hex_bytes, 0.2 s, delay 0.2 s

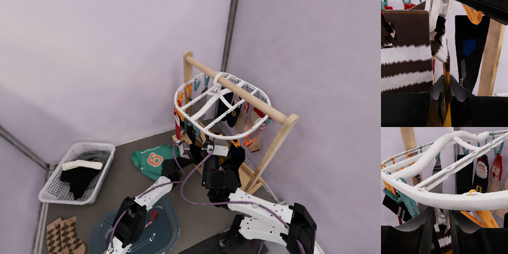R 84 516 429, 11 -37 92, 99 8 -8, 18. L 99 626 432, 84 -51 19, 21 -2 -98, 4. Camera 916, 0 73 68, 100 0 0

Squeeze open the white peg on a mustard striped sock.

85380D7F7800800800DB97CD7FD7D7800800800FFF
